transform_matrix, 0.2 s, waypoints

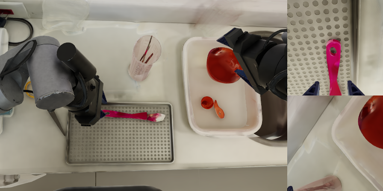R 421 -312 242, 57 10 -82, -61 -61 -50, 91. L 337 -22 69, -2 -31 -95, 100 -9 1, 30. Camera 159 -22 837, 27 -14 -95, -3 -99 13
right matrix: 0.552 -0.611 0.567 0.421 -0.783 -0.614 0.101 -0.312 0.286 -0.500 -0.817 0.242; gripper: 0.091
left matrix: 0.083 0.996 -0.021 0.337 0.949 -0.085 -0.305 -0.022 -0.306 0.006 -0.952 0.069; gripper: 0.030

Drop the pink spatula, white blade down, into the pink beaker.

right matrix: 0.551 -0.612 0.567 0.421 -0.784 -0.613 0.101 -0.312 0.286 -0.500 -0.817 0.242; gripper: 0.092
left matrix: 0.088 0.996 -0.025 0.336 0.947 -0.091 -0.307 -0.034 -0.308 0.003 -0.951 0.044; gripper: 0.029
